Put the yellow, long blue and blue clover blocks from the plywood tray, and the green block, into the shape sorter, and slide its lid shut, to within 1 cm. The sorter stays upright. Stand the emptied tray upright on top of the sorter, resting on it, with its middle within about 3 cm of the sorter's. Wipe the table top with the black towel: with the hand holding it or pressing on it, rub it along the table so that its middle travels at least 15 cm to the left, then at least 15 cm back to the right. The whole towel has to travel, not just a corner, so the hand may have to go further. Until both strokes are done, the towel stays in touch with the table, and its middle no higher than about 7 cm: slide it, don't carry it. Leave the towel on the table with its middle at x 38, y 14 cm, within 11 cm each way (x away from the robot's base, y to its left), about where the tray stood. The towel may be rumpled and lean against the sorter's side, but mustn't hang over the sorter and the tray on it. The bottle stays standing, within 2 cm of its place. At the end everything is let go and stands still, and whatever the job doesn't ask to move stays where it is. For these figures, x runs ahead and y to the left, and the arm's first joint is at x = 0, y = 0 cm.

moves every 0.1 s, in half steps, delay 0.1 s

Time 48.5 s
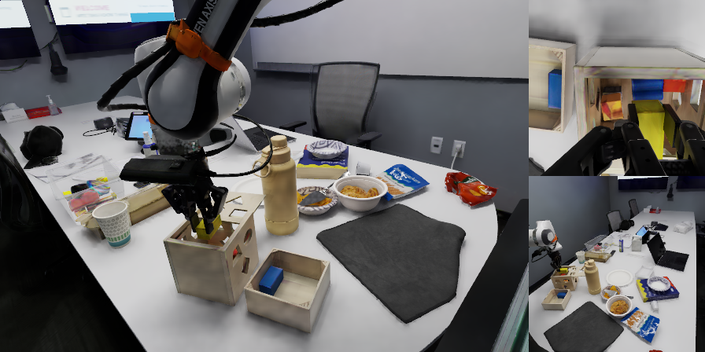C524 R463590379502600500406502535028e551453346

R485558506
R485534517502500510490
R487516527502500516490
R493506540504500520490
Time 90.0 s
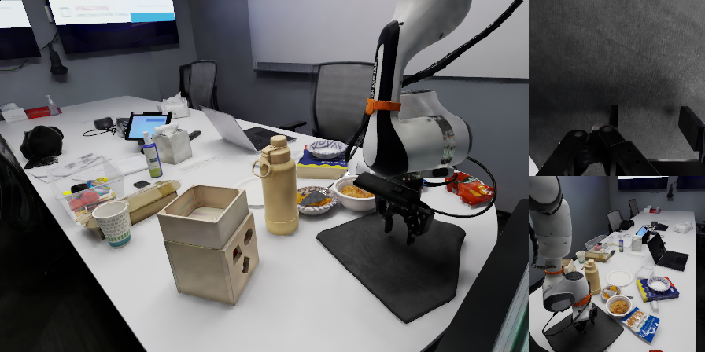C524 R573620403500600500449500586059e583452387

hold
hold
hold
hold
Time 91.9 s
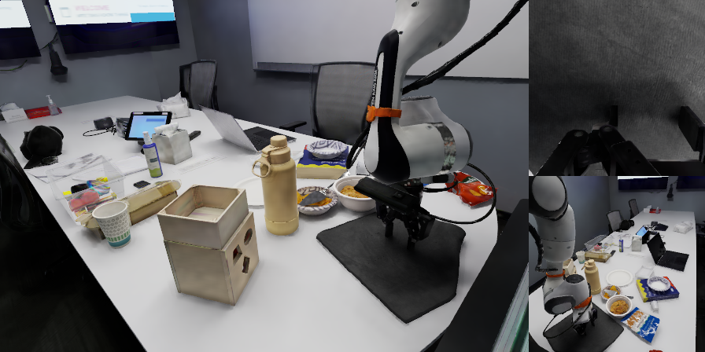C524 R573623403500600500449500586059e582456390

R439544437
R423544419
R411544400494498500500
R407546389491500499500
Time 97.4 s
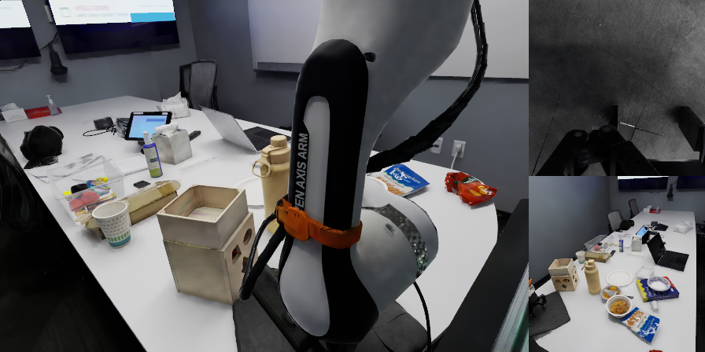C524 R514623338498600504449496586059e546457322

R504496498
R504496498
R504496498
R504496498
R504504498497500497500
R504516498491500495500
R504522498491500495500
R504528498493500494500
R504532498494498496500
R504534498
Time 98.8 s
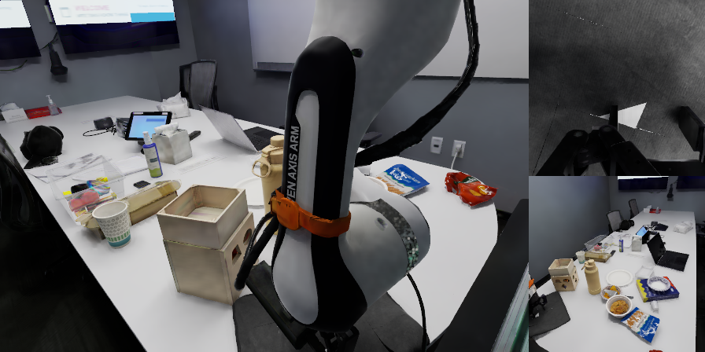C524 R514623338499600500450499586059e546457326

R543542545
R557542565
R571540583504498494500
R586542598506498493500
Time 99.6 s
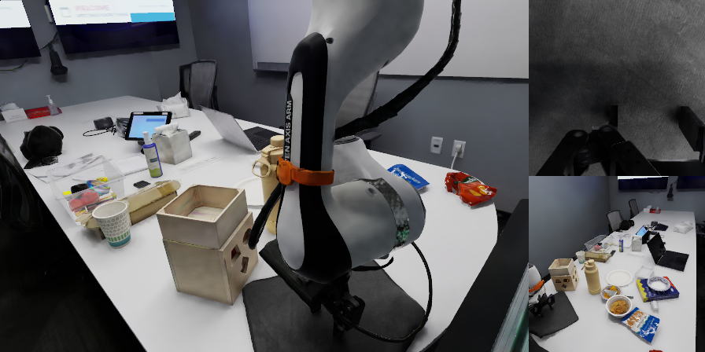C524 R520623352495600498450499587060e549457349

R607554581504496490500
R607552581505496487500
R610552582505496487500
R613550585505496487500
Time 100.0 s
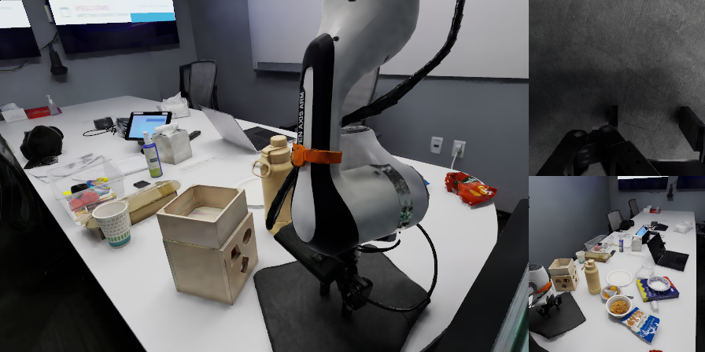C524 R526623361495600498450499587060e553457361

R617548590505496487500
R619546594505496487500
R620544595505496487500
R618544596505496487500
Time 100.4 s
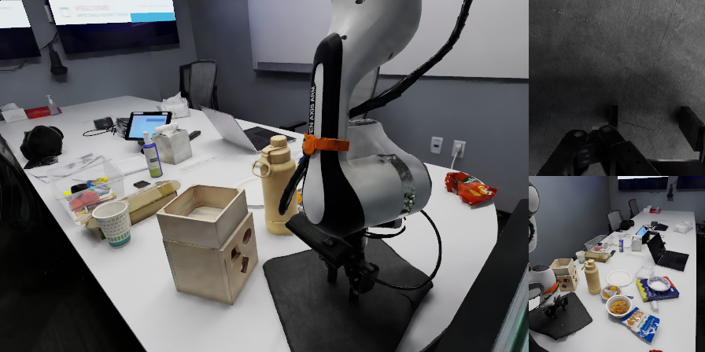C524 R532623370494600498450499587060e557457368

R616542597505496487500
R614544598505496487500
R606540588505494487500
R599540576504494488500e515532546
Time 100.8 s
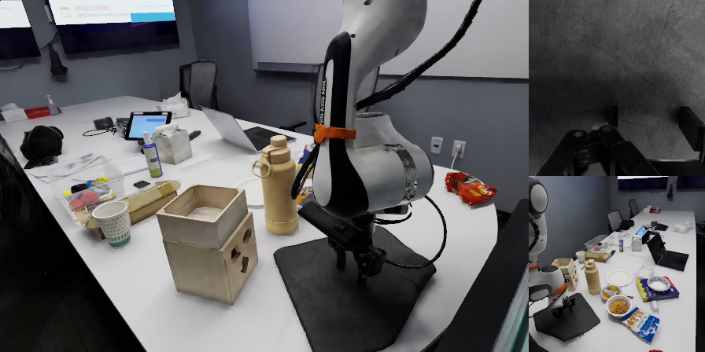C524 R537623378495600499451499587060e562457374

R595544567504494488500
R583542550502496488500
R573542535502496488500
R564542523502496488500
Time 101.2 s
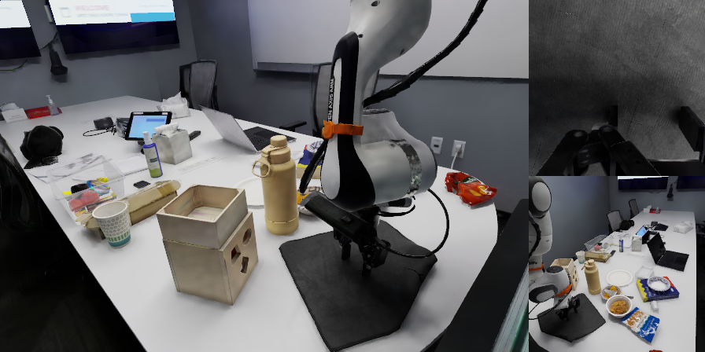C524 R542623385495600500450498587060e564457377

R557522517500496489500
R556506514500496489500
R552472511500496489527
R549440508500496489527
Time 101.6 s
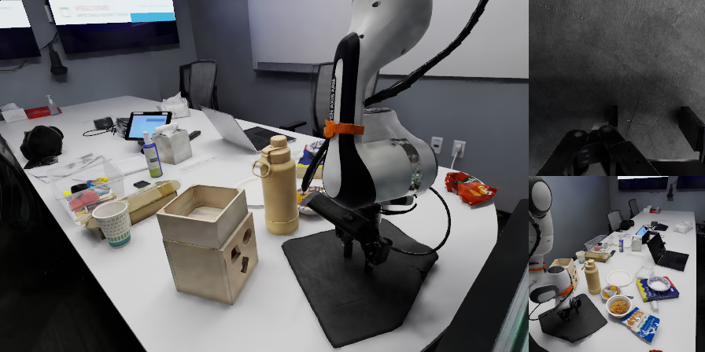C524 R544622387496600501450498587062e565455375

R540408503499496492524
R519376494498496494516
R505358487499494498507
R500352480
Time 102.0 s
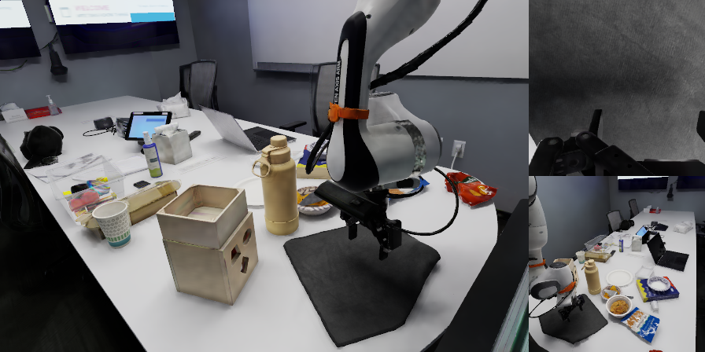C524 R550612391501600501449500586086e568446365

R499374472
R501406467
R507442469
R510472476
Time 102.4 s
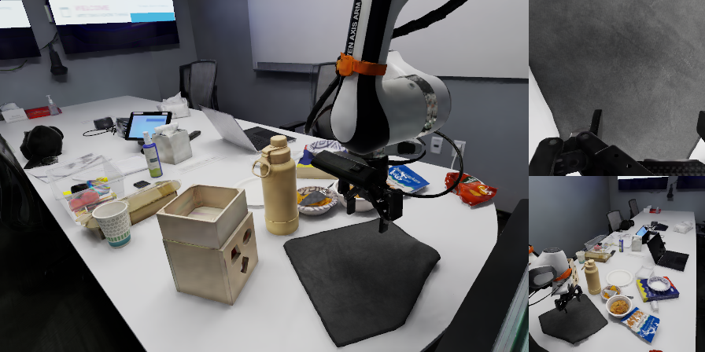C524 R548598390501600502448499585086e573435351

R508490484
R504500488
R500500500500500500500
R500500500
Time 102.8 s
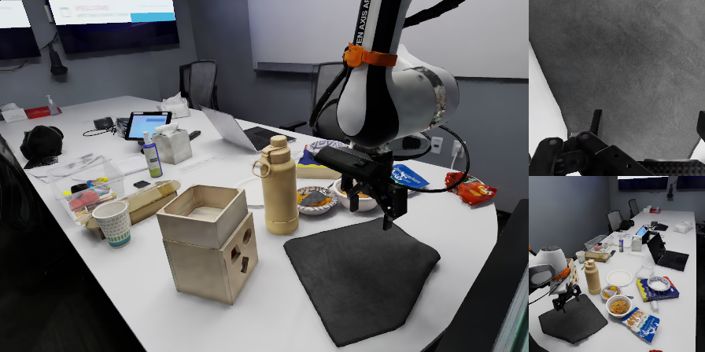C524 R550597388501600501448499586086e576433349

hold
hold
hold
hold
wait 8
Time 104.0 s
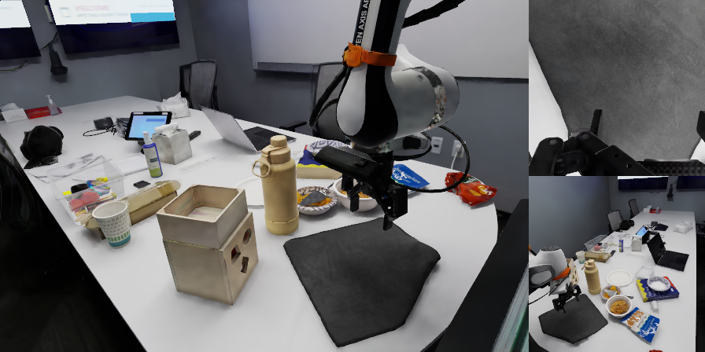C524 R550597389500600501449499586086e576433349

hold
hold
hold
hold
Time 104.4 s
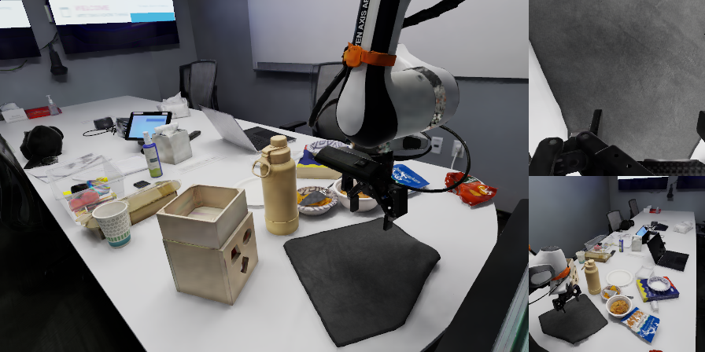C524 R550597388500600501448499586086e576433348

done
